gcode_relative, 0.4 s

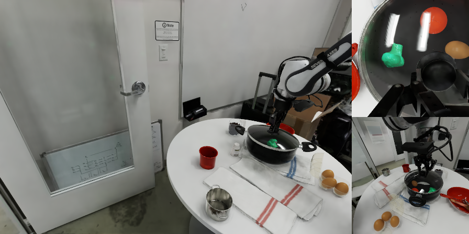R 640 -138 157, -2 5 -100, 1 100 5, 45. Camera 329 717 612, 72 -52 -46, -58 -81 1

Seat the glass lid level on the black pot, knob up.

G91 G1 X0.3 Y-0.9 Z-0.8 A0.0 B0.1 C0.3 S66.2
